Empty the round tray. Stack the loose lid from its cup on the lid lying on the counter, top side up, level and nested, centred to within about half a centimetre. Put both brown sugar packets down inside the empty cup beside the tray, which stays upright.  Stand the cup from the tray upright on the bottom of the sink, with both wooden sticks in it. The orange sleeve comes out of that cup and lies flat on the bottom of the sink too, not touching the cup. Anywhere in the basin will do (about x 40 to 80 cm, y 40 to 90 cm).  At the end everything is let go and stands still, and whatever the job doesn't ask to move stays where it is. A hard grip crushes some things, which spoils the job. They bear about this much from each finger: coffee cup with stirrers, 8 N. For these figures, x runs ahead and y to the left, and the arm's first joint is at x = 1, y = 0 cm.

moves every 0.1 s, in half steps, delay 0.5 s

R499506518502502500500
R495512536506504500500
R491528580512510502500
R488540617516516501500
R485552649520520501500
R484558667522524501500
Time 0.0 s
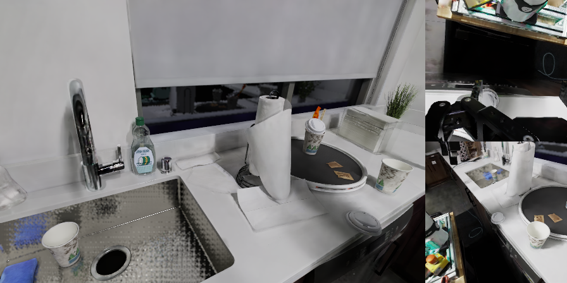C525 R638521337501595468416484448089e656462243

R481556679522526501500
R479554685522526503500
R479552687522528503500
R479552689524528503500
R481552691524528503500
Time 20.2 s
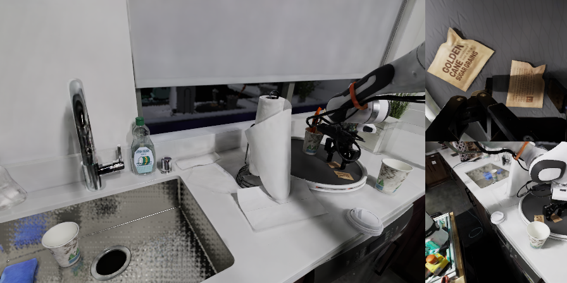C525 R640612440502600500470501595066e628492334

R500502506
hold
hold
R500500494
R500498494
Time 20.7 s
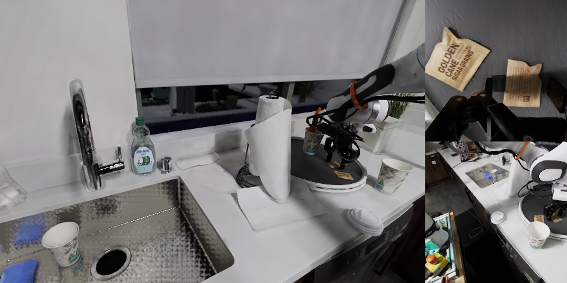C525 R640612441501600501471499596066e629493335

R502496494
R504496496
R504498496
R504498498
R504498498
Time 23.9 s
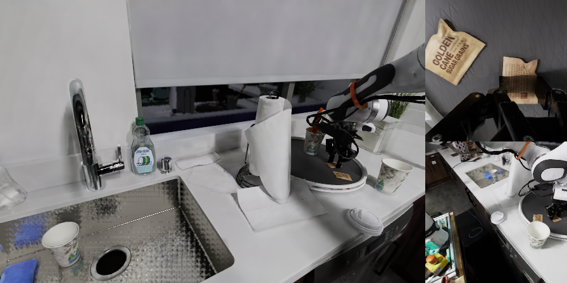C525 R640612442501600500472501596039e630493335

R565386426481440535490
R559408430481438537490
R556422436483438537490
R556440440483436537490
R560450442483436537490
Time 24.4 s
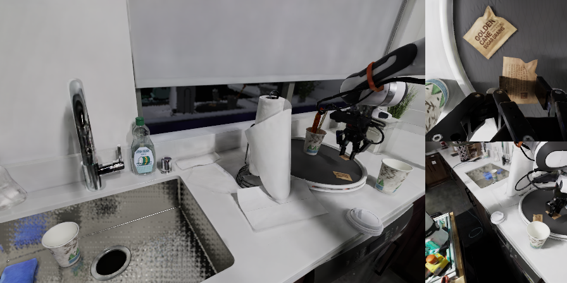C525 R647596434495599490458507590039e635486330

R562468446485442533490
R564480454489450526490
R551498472495464518490
R538510487498476512490
R520512503500484508490
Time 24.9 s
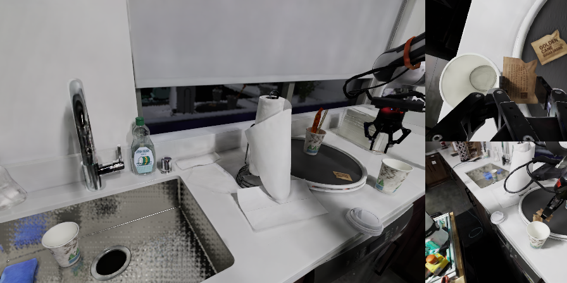C525 R659582418483595472431508572039e644481326

R508508510502488506490
R503504516504490506490
R503500518504492506490
R503500518504492506490
R505500518504494506490
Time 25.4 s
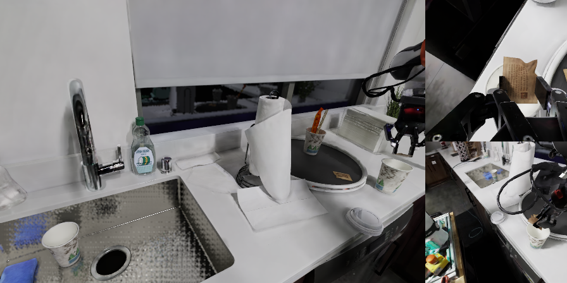C525 R670578405479588459414503551039e650481326

R505500518504494504490
R505500516
R503500514
R500500508
R500500504
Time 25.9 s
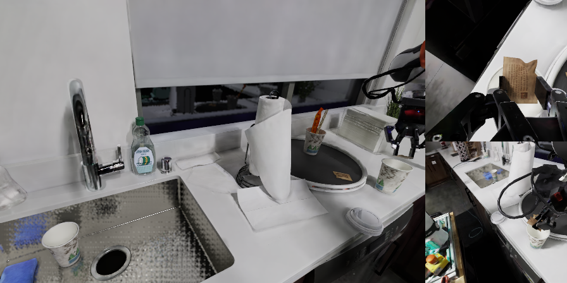C525 R670579405478588458413502549039e650481326

hold
hold
hold
hold
R500510498
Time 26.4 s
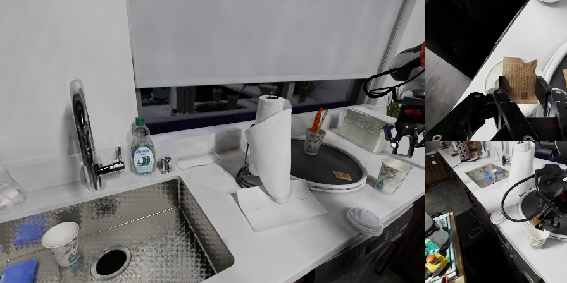C525 R671579407478589459412500547038e651482327

R502522498
R502536498
R504550498
R502558500
R502562502
R500556502
R498548502
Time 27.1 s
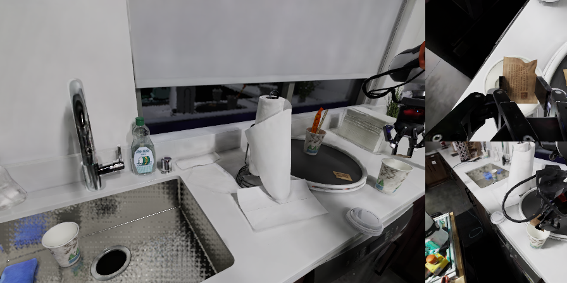C525 R671580407478588458412500547038e651483328

R496532502
R494520502506502500490
R494512502506504500490
R494508502506504500490
R494508502506504500514
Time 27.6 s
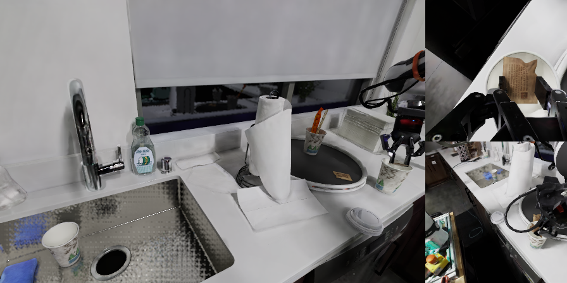C525 R672589406479587456411501546038e651486330

R494508502506504500506
R494506500504504500506
R492500498
R492496498
R492492498
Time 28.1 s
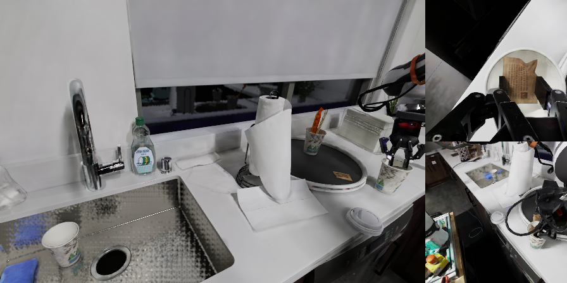C525 R672591406479587456411502546038e651487331

R494492498
R496494498
hold
hold
hold
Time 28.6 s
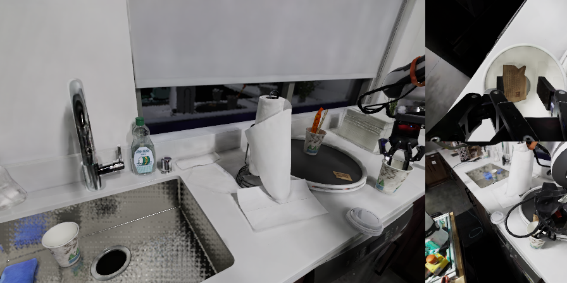C525 R672593407479588458412501547044e651486331

hold
hold
R502502502
R502502502
R502502502
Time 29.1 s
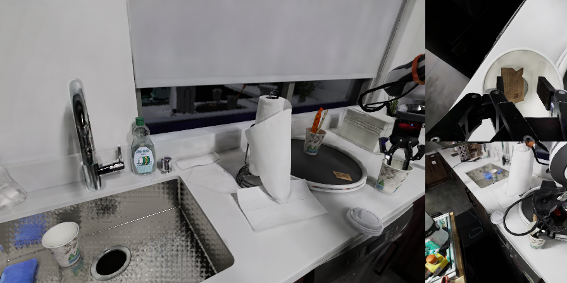C525 R671592406478588459412500548044e651485330

R502502502
R502502502
R502502502
R502502502
R502502502
R502502502
R502502502
R502502502
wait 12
R500480500
R500460500
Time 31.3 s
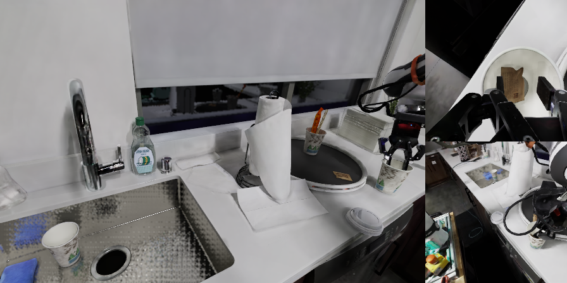C525 R671592406478588458412501548044e651486330

R500432500500496502500
R496408496500494502500
R484412497504476504500
R474426497508460506500
R464450497512442508500
R458472496514432507500
R456484496516428507522
R460490497518426507522
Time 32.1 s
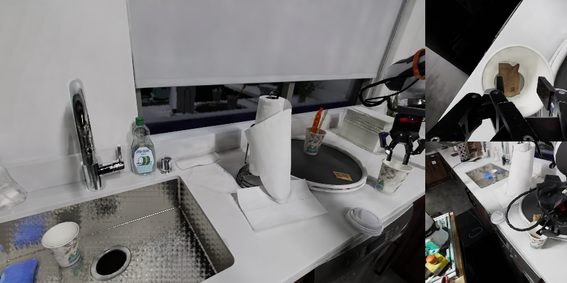C525 R671586409479589460412500547044e651485329

R460492497520426507519
R462492495520426507509
R462492495522424507500
R462494493522424507500
R462498491522424507500
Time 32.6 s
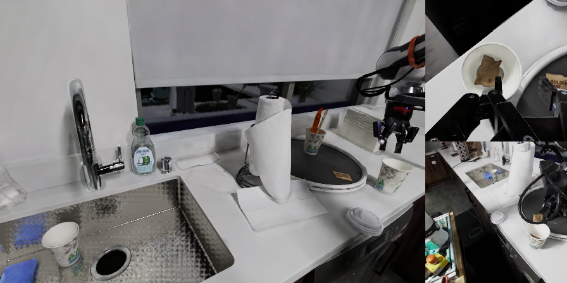C525 R664579413487592462402493516053e647482327

R460500491520424507500
R460508491520424507500
R460512493522422507500
R460524493522422507500
R462532491522422507500
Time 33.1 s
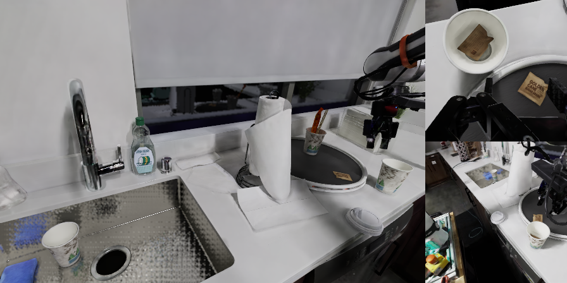C525 R656579417496595470404488476067e644478324

R460550491522424505500
R460562491522424505500
R464578491520428505500
R468588491518434505500
R480584491514450501500
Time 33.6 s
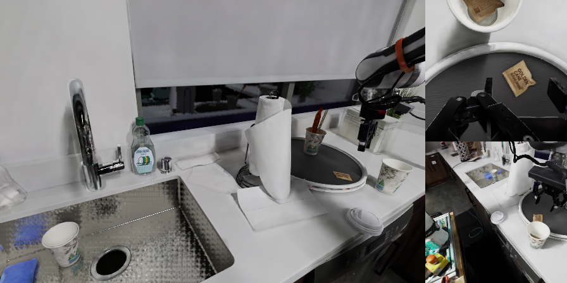C525 R646583421501599484427489433067e642475320

R488580492510464502500
R496570492506476500500
R502560494504482500500
R504548496504486500500
R504540496504488500500
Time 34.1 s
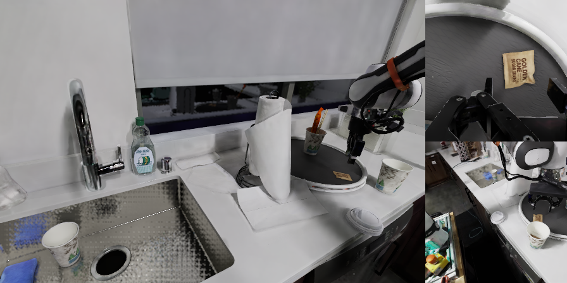C525 R639595423500600496457496410067e641475319

R502524494502490500500
R502512494502490500500
R500502494502492500500
R500496496504492500500
R502496496504492500500
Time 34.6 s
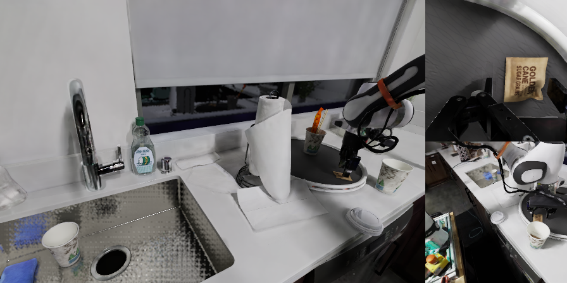C525 R637610423500600499469499405067e640479324

R502496496504492500500
R502496494502492500500
R502496492
R502496492
R500494492
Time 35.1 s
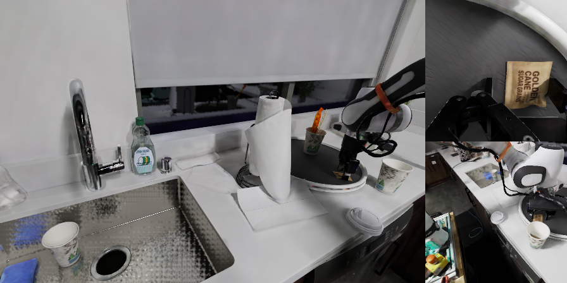C525 R637613423500600499469499405067e640480325

R500494492
R500494494
R500496498
hold
hold
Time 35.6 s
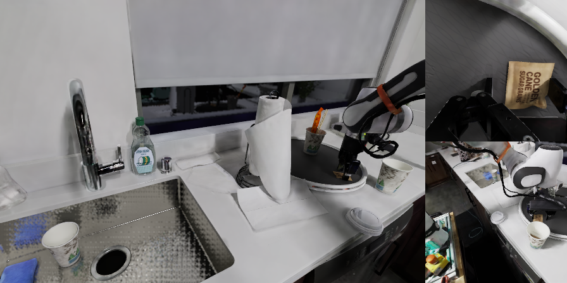C525 R637613423500600500472500404067e641480325

hold
hold
R500502502500502500460
R500502502500502500460
R500502502500502500460
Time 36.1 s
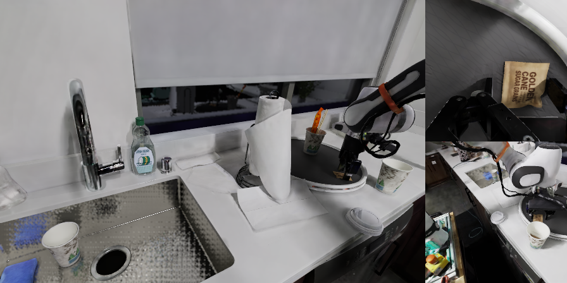C525 R637612422500600500473500404067e641479324

R500502502500502500468
R500504500500502500474
R500504500500502500475
R500502502500500500476
R500502502500500500476
hold
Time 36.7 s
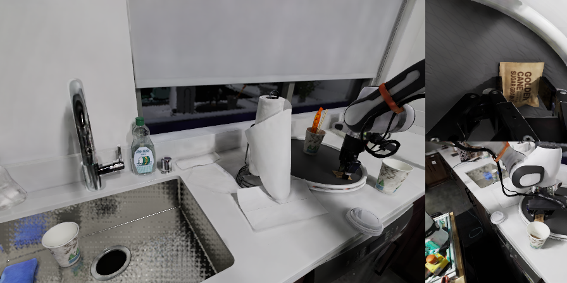C525 R637612422500600500473500404046e641479324

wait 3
R500484500
R502466500498502500490
R518426493496510492490
R532388487491520486490
R557360472483532477490
R573344461479542469490
R582356453475550463490
R586374451475554461490
R586402453473554461490
R588424455472556459490
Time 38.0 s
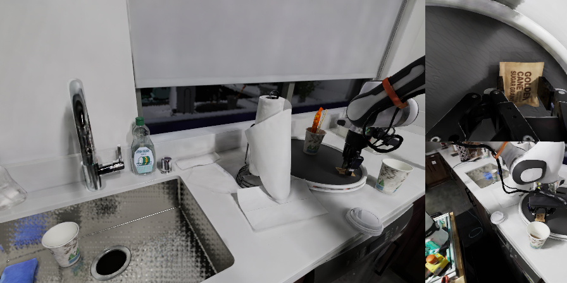C525 R641605422503600498468499405044e641477322

R589450459477550463490
R587472465479544467490
R569494475483530475490
R551506482487518482490
R528504493492510488490
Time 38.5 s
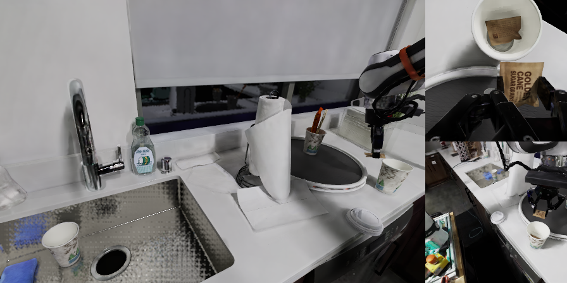C525 R657583413520596481441496420044e641472315

R512498498494506492490
R502490500496504494490
R500486502496502494490
R500484502496502496490
R500486500496502496490
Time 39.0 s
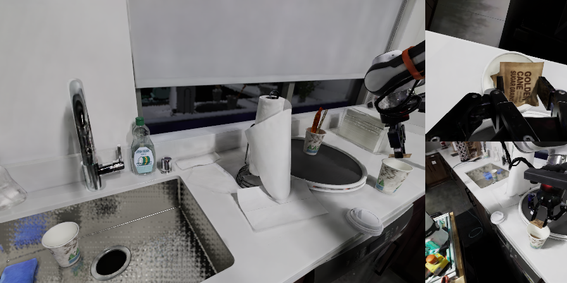C525 R671580407528590467425499434044e641474318

R498488502
R498494502
hold
hold
hold
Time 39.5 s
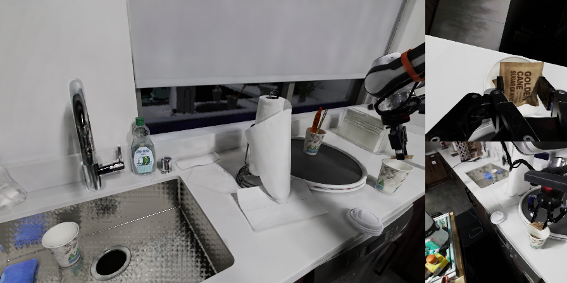C525 R672580406529589465424499435044e641474319

hold
hold
hold
hold
hold
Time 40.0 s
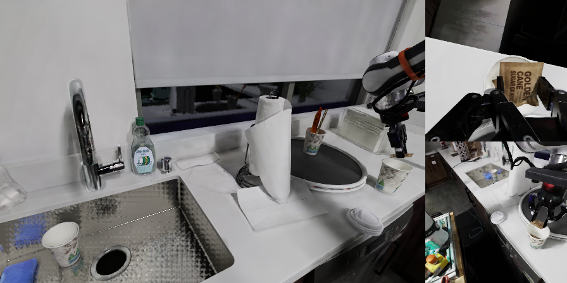C525 R672579407530588464424500435044e641475320

hold
R502512498
R504526496
R504544494
R504560496
R504564498
R502562500
R502544502
R502528502
R502516504506500500490
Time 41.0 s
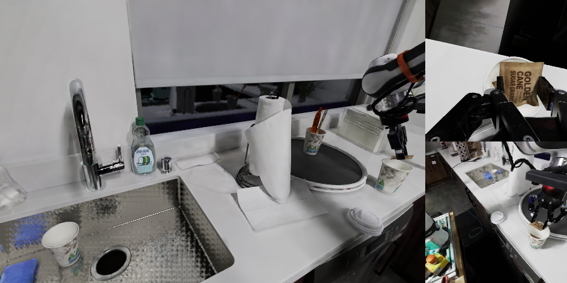C525 R672581406530588463423499436044e641476321

R500510504506500500490
R500510504506500500514
R500510502506500500506
R500508500504500502506
R500506498
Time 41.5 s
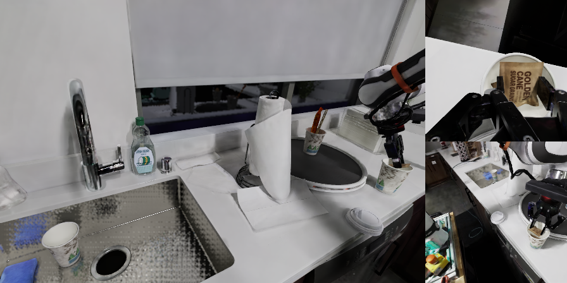C525 R673589406530587462424498436044e641478323

hold
hold
R500496498
R500494498
R500494498
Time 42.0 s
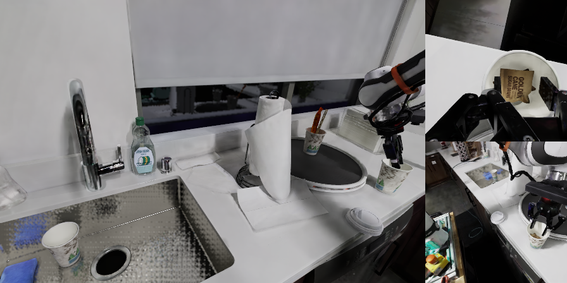C525 R673590406531588463423500436049e641478323

R498496496
R498498496
R496500496
R496500498
hold
hold
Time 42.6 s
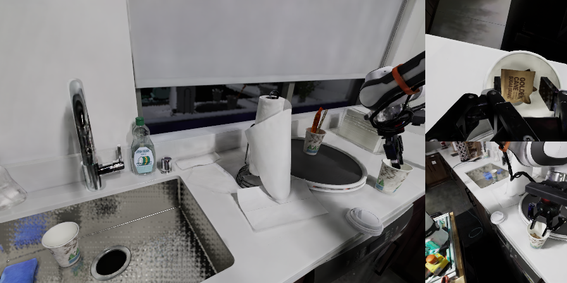C525 R673590406530588464423500436049e641478323

hold
hold
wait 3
R500480500
R500462502
R494440506504500502500
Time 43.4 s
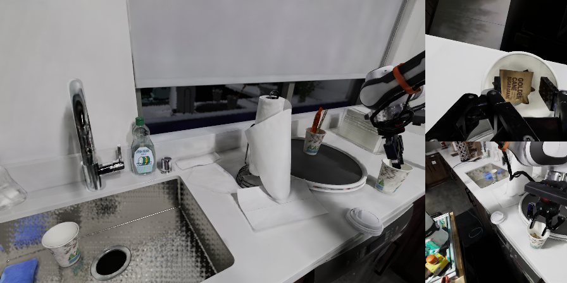C525 R673590406530588464423500436049e641477323

R490424510504500504500
R477436527515500515500
R462454545523498525500
R447480570535498537540
R439500588544496542540
R435512594548496546536
R433516594550496546526
R433516592552494546517
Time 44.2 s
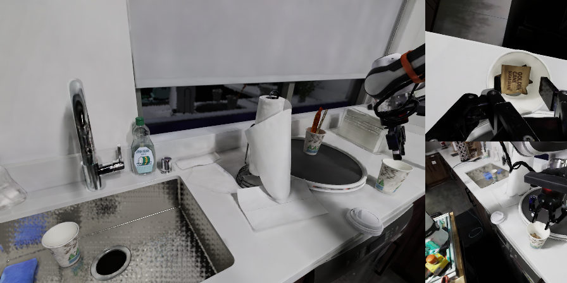C525 R671581409527591470423502436049e642474319

R433514592554494546507
R433512592554494546500
R433512592554494544500
R437514592552496542500
R439520594551496540500
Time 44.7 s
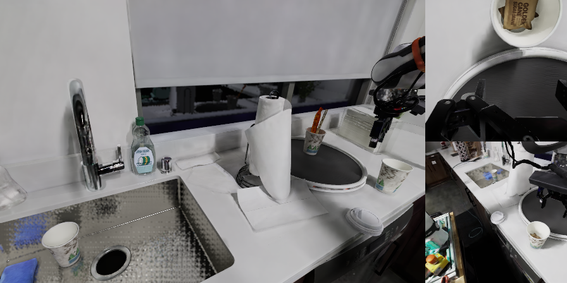C525 R659580427501600499423500437086e644472316

R445524594547496538500
R449528594545494536500
R461526581537494529500
R471520577533496523500
R484516561522496513500
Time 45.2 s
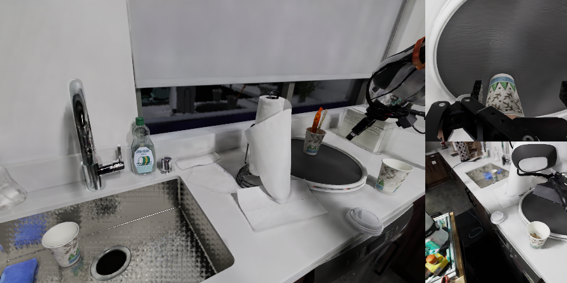C525 R645580444471590533423499436089e648473316

R492512546514498507500
R497510534508498504500
R497510528506498502500
R497510524506498502500
R499512522506498500500
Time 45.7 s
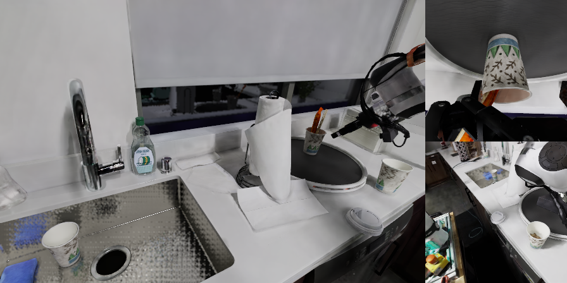C525 R636582455454572552424498435089e653478322

R501514518
R501512514
R500508508
R498502504
hold
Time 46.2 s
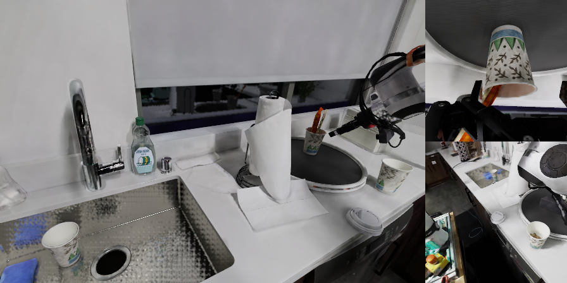C525 R636581457452569554424499435089e655479323

R498494498
R498496496
R498498496
R500498494
R500498494
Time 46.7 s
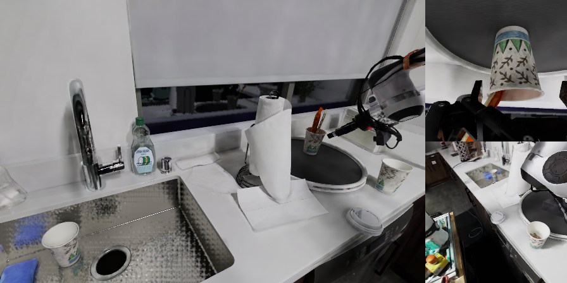C525 R636584460452568555424500434089e656482326

R500498494
R500498494
R500498494
R500498494
R500498494
R500498494
R502500494
R502500494
R502500496
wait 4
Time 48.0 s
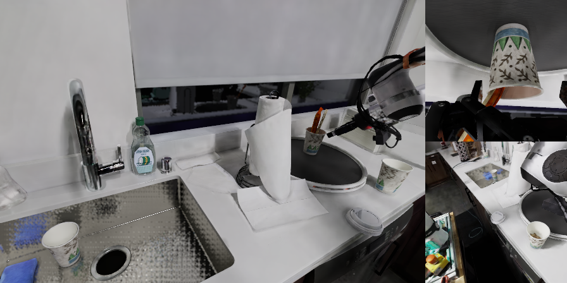C525 R635583460452568556425500434089e655482325

R492512508
R485522517
R475536529
R469550541
R468558551
R470562559
R472560563
R476558567
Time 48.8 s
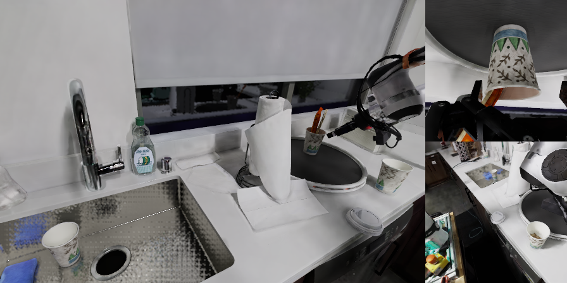C525 R635583459452568555425501434089e655481325

R480550563
R484544559
R492532546
R499524538
R503516532
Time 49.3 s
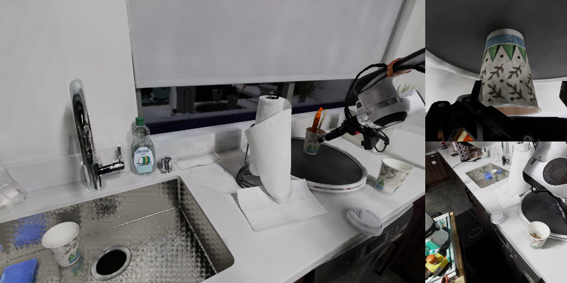C525 R628591463452569554425500434089e653487331

R507512528
R505512524
R505514522
R503514520500498500490
R503512514500498500490
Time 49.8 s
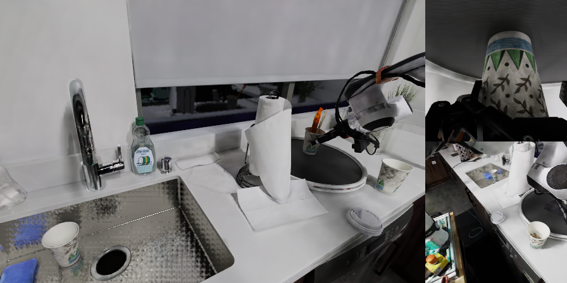C525 R625596468452568555425500434089e652493335

R500506508500500500493
R498500504
R496496500
R496494498
R498496496
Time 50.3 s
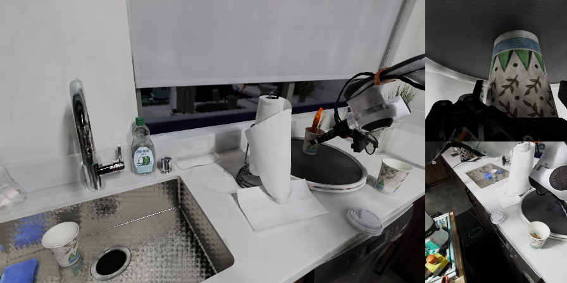C525 R626597470452568555425500434082e652495337

R500498494
R502498494
R502498494
R502488494
R502480494
